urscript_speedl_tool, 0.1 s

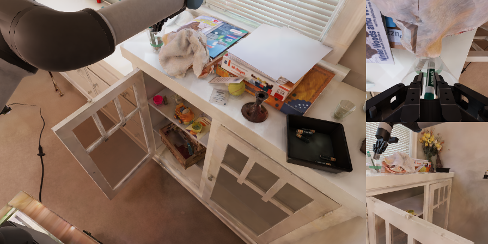R -110 501 877, -26 94 20, -62 -1 -79, 18. Camera 993, 0 80 60, 100 0 0

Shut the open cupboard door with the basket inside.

speedl(in_tool([-0.039, 0.031, -0.163, -0.02, 0.03, -0.05]), a=5)
rq_move(201)
